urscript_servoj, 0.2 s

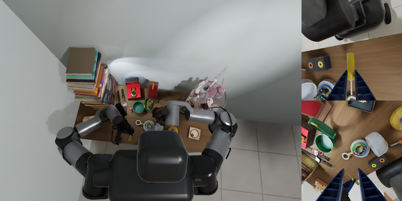R joints -63 -50 56 -127 -68 85 48, 292 -28 206, 11 27 -96, -77 -59 -26, 26. L joints -38 56 -55 -109 84 77 -123, 205 141 69, -36 -29 -89, 23 89 -39, 12. Camera 70 10 1239, 32 -1 -95, 1 -100 1
servoj([-1.1035, -0.8763, 0.9716, -2.2158, -1.1832, 1.4801, 0.8349]) # right
rq_move(188) # right
servoj([-0.6599, 0.9857, -0.9513, -1.9067, 1.4581, 1.3396, -2.1462]) # left
rq_move(225) # left

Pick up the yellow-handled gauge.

servoj([-1.1805, -0.8033, 0.9871, -2.1481, -1.2195, 1.4502, 0.5486]) # right
rq_move(187) # right
servoj([-0.4992, 1.1063, -0.8070, -1.8494, 1.7157, 1.2310, -2.0847]) # left
rq_move(255) # left
